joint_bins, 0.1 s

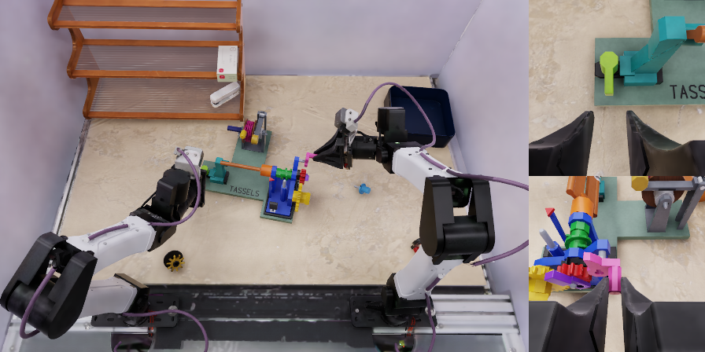R joints 3 97 57 -5 -70 -43, 362 -134 144, 19 95 -24, 98 -19 -1, 11. L joints -28 73 23 20 -13 -8, 312 180 73, 84 -18 -50, -21 -98 1, 32. Camera -154 12 966, 48 -1 -88, 0 -100 1

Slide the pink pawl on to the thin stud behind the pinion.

128 128 128 128 128 128 0 128 128 128 128 128 128 91
